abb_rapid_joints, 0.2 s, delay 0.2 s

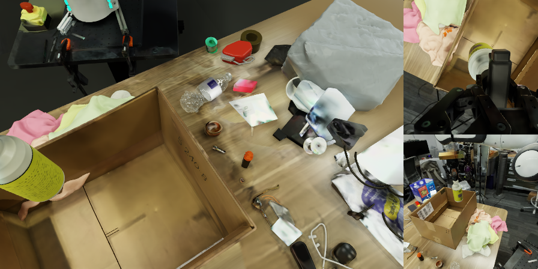R joints -4 35 19 -53 -13 87 45, 713 73 474, 0 -1 -100, 57 82 -1, 32. Camera 876 348 739, -45 3 -89, 7 100 0
MoveAbsJ [-4.4,35.3,19.4,-52.8,-13.1,87.2,44.8], vmax, fine, tool0;
g_MoveTo 32.0;

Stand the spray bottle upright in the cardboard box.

MoveAbsJ [-6.4,48.2,16.4,-48.7,-13.5,95.8,40.4], vmax, fine, tool0;
g_MoveTo 0.0;
